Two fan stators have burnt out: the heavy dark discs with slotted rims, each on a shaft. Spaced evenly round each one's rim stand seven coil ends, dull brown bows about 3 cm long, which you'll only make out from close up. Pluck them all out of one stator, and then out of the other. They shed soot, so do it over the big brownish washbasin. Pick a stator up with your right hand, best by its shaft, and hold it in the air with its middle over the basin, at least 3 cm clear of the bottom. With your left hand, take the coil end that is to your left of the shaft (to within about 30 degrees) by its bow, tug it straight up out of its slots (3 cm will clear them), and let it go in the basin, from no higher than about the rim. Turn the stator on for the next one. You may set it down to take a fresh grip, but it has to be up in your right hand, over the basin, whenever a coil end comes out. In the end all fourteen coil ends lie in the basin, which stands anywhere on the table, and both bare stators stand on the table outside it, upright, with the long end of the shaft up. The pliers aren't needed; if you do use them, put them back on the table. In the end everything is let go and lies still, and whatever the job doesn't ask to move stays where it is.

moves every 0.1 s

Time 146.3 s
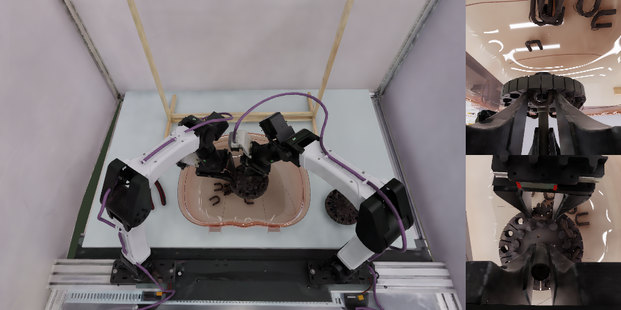C558 R502699359428569506511502599015 L492709361522597493517504598030

R501519503500501494490 L514465500501502485490
R502520502500501493490 L515465500501502483490
R503520502500501493490 L515465501501502482490
R503520502499501493490 L515466501501502482490
R504519501498501494490 L516466500501502481490
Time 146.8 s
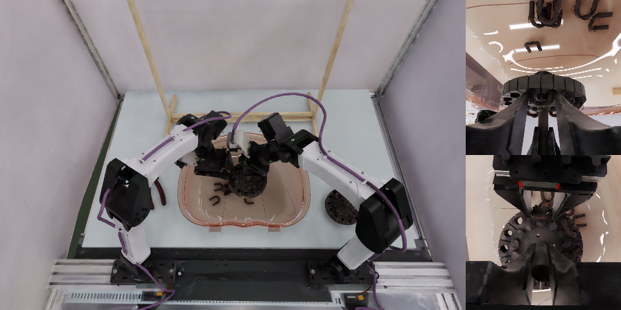C558 R501699360428569508511500599015 L490709362522597493517504599031

R505519501497501495490 L516466499501502480490
R506517499497501495490 L516466498500503480490
R507515498497501495490 L517466496500503479490
R507511497497501496490 L517465495500504479490
R506507497497501497490 L517466495501504479490
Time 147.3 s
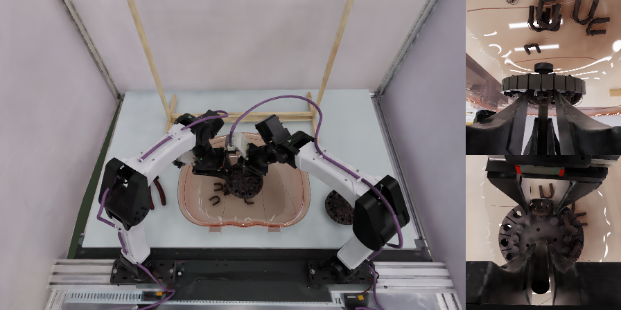C558 R501702360430571508511500599015 L489710362523597492516505599031

R506504498498501498490 L516465495501504480490
R505503498498501498490 L515465496501504480490
R507503494498494498490 L503471498503504489490
R510503490498486498490 L490479500504504497490
R510503487497482498490 L481490502505503499490
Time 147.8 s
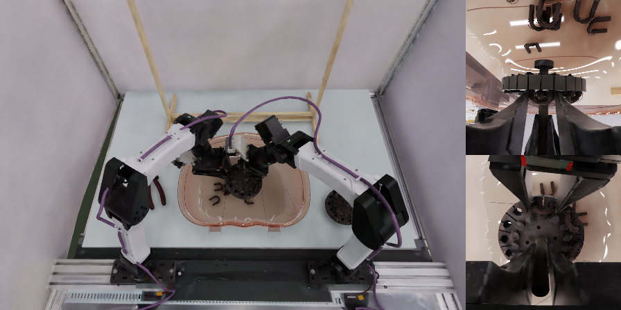C558 R501704360431572505505498600015 L489710362524597491517505599031

R511500485496481499490 L472500504505503500490
R512497484495482499490 L464510506506503500490
R513491485495486500490 L466506507507503500490
R515485483495484501490 L468499508508503503490
R519480480494482501490 L469493509508502505490
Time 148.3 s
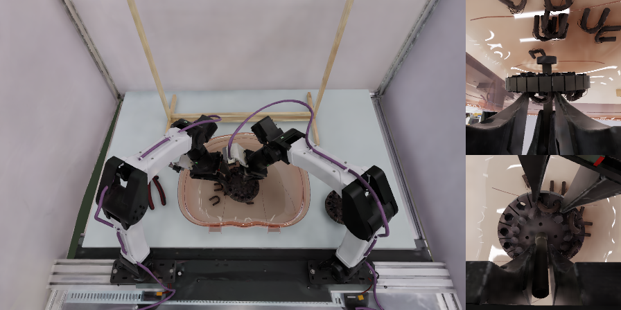C558 R502710359434575492483496598015 L486715362529595489519506598015

R522479476492479501490 L470492509509501506490
R516476475492477504490 L478492504506501504500
R499464481497473512490 L489493498504502502540
R488453486501472518490 L492495496502502501540
R486451486501472520490 L505494491501504500536
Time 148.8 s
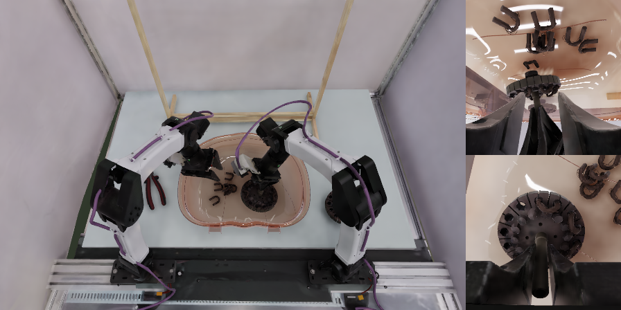C558 R513715354450582471458507590015 L480713364524597495518501598039

R488454481497473519490 L518493488500505498506
R489458478493481517490 L519496490499504498500
R491461475490490515490 L524495491499504497500
R490460476489497515490 L524494494499503496500
R488458478490500515490 L526493496499502495500
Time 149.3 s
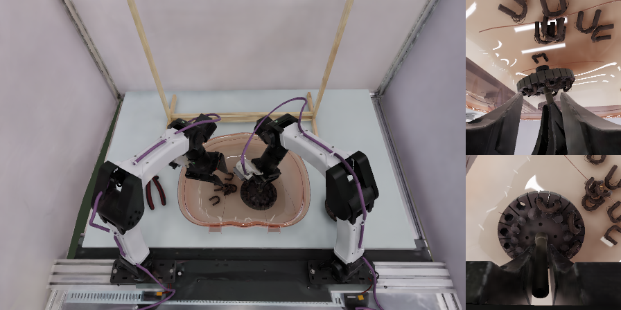C558 R514715354456581463438503579015 L485712360524597494526500597043

R487458481490502515490 L522495498499501495500
R486458482490503515490 L521497499498500496500
R486459481490503514490 L519498500497499496500
R486463481490503514490 L519498501497499496500
R486469480490502513490 L519500500497499497500
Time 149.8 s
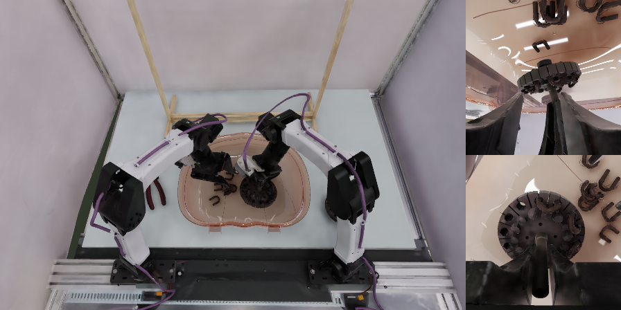C558 R513710354453580462439502579015 L490709358526596494529498596043

R488475479491502512490 L518502500496499497500
R489480482491502510490 L518503500496499498500
R489486488493502509490 L518503500496499497500
R489493493494502507490 L515503501496499498500
R489498497495501506490 L512503501496498498500
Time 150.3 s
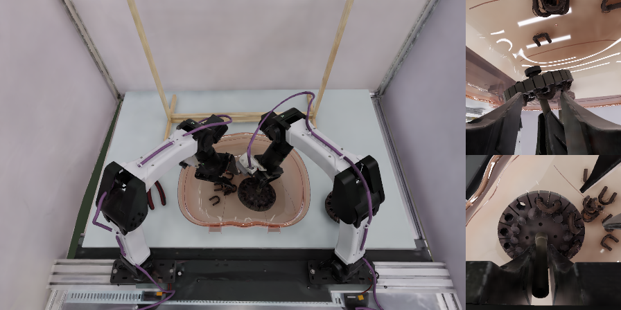C558 R512704349448575458439502579015 L493709357527596493531498595043

R491500499497501505490 L510503503497497498500
R493501500498501503490 L509504503497497498500
R494502501 L509504502497497498500
R496503502 L509504502497498498500
R496503502 L508503503497498498500
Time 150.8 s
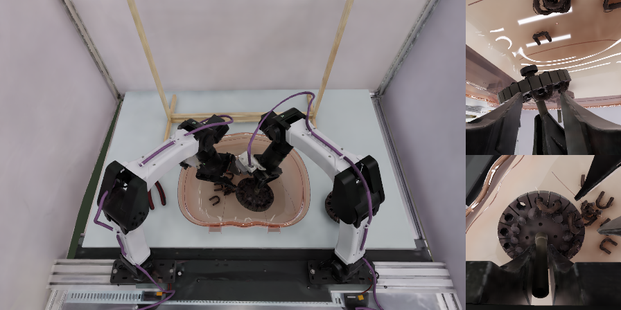C558 R511704349446573458440502580015 L494710357528596491530500595043

R497503501 L507502503
R497503501 L504500503
R498503500 L502498502
R498503500 L501498502
R499503499 L500499501
